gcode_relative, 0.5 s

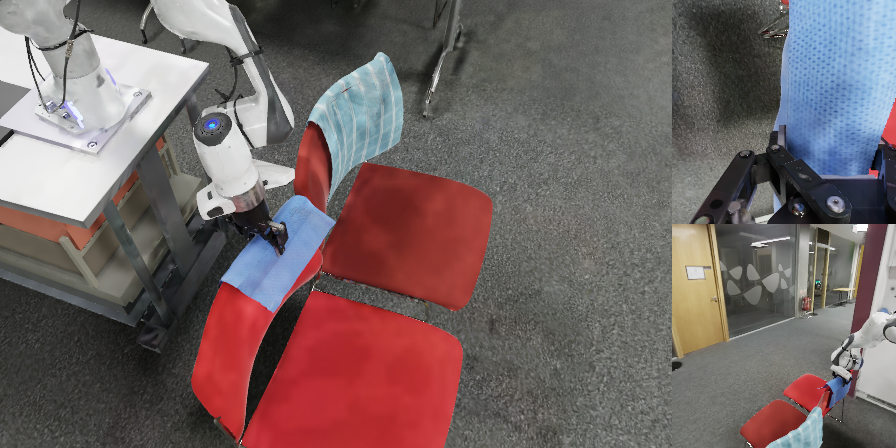R 569 -210 729, 20 0 -98, 98 -9 20, 64. Camera 938 -782 1705, -21 56 -80, 94 35 0

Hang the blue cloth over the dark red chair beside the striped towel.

G91 G1 X-3.0 Y-2.4 Z17.4 A-1.4 B-3.0 C-0.2 S23.5
